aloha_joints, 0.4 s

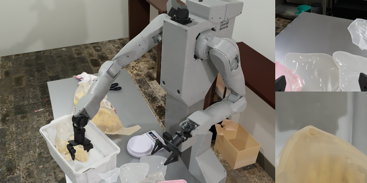R joints -45 -26 57 68 21 -27 59, 710 -92 90, 25 23 -94, 97 -2 25, 73. L joints -30 3 4 -126 3 27 1, 448 252 183, 93 1 -37, 1 -100 -1, 89. Torso joints -135. Base. Head -42 63. Camera 1209 1013 1315, -52 -64 -56, -77 63 0
[-0.532, 0.047, 0.062, -2.195, 0.055, 0.471, 0.018, 0.99, -0.783, -0.458, 0.995, 1.184, 0.370, -0.474, 1.036, 0.82, -0.135, 0.000, 0.000, 0.000, -0.731, 1.100]

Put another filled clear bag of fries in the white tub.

[-0.532, 0.047, 0.062, -2.195, 0.055, 0.471, 0.018, 0.99, -0.778, -0.422, 0.996, 1.108, 0.372, -0.437, 0.996, 0.78, -0.135, 0.000, 0.000, 0.000, -0.730, 1.101]
